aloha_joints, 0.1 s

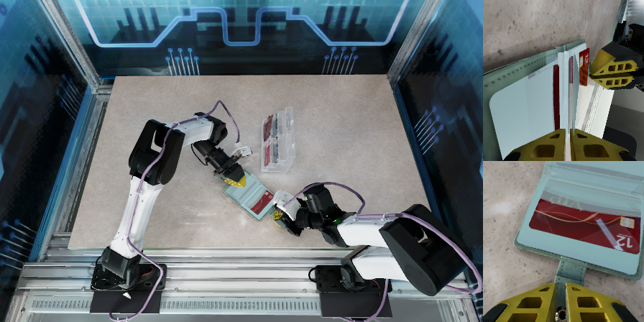R joints 32 74 7 21 -23 -23, 183 -110 16, 33 68 -66, 90 -43 1, 5. L joints -27 140 100 -72 60 24, 277 -1 36, -57 -68 -46, -29 -36 89, 4. Camera -169 -12 933, 51 1 -86, 1 -100 -1
[-0.471, 2.445, 1.738, -1.248, 1.052, 0.424, 0.04, 0.561, 1.293, 0.130, 0.367, -0.401, -0.402, 0.06]

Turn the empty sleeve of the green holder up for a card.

[-0.468, 2.452, 1.746, -1.263, 1.054, 0.424, 0.00, 0.561, 1.293, 0.130, 0.367, -0.401, -0.402, 0.05]
